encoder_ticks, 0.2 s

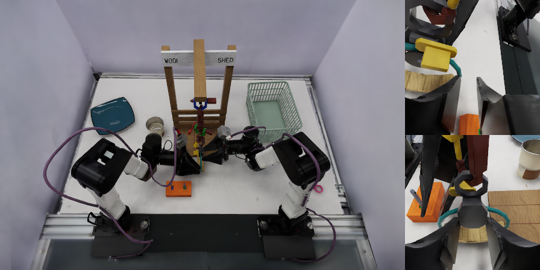R joints 27 106 33 62 -65 -7, 257 -4 101, -3 100 -8, 100 3 -4, 33. L joints -28 99 23 59 63 -15, 198 25 90, -4 -99 -13, -87 -3 50, 21. Camera -165 14 956, 51 -1 -86, 0 -100 1
2350,3250,2427,2751,1311,1966,33,1729,3178,2314,2718,2768,1881,21

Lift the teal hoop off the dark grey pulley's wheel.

2350,3250,2427,2751,1311,1966,0,1719,3207,2339,2738,2736,1861,22
